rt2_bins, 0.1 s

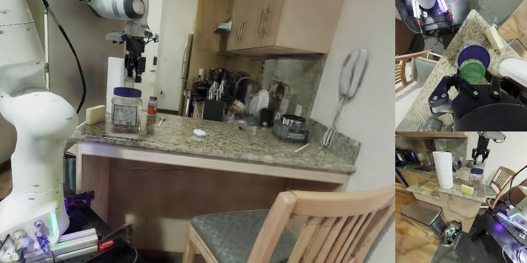R 429 221 216, 2 -2 -100, 16 99 -2, 71. Camera -197 -662 344, 75 60 -28, 65 -74 15

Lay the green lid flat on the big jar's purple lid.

0 126 130 128 128 128 127 165
